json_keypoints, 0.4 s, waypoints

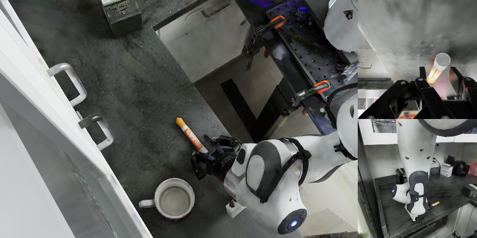R 483 75 24, 12 -75 -65, 99 15 1, 40. Camera 652 271 1056, -14 -26 -95, -88 47 0
{"arm": {"points": [467.9, 164.6, 102.8, 453.2, 70.4, 24.1, 512.2, 79.5, 24.8]}}

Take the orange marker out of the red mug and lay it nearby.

{"arm": {"points": [466.2, 162.2, 210.0, 422.6, 90.6, 108.5, 529.4, 107.2, 108.5]}}
